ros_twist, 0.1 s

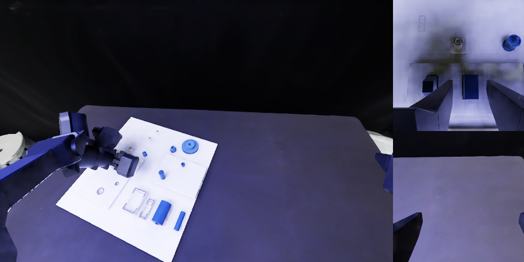R 354 -253 274, 77 -2 -64, -2 -100 0, 86. L 451 371 37, 48 -16 -86, -30 -95 1, 29. Camera 178 94 543, 62 6 -78, 8 -100 -2

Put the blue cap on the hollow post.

right_twist: {linear: {x: 0.000, y: 0.000, z: 0.000}, angular: {x: 0.00, y: 0.00, z: 0.00}}
right_gripper: {position: 0.086}
left_twist: {linear: {x: -0.002, y: -0.001, z: 0.057}, angular: {x: 0.00, y: 0.00, z: 0.00}}
left_gripper: {position: 0.029}
